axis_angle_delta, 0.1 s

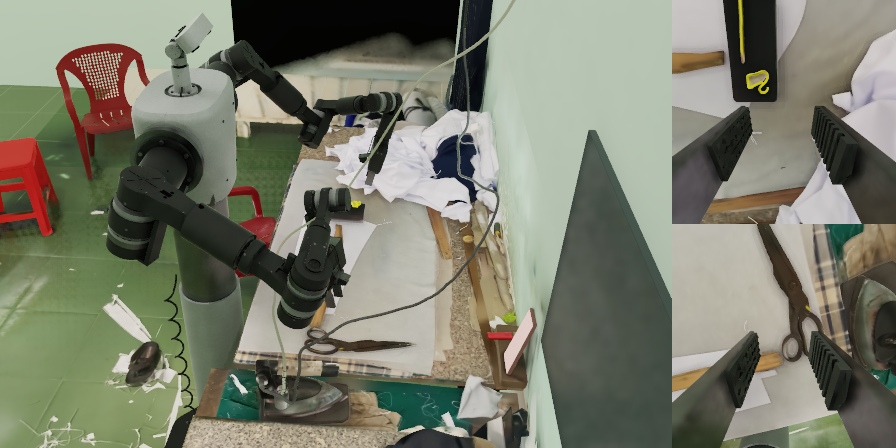R 395 -202 133, 20 -7 -98, -31 -95 0, 39. L 447 416 130, -25 1 -97, 2 100 0, 48. Camera 541 -1560 1297, -9 82 -56, 99 10 0

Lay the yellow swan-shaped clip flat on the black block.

right position: 0.0 0.0 0.0; rotation: -0.52 -0.70 0.49 0.1; gripper: 3.9
left position: 0.6 0.7 0.8; rotation: -0.25 -0.60 0.76 0.4; gripper: 4.7
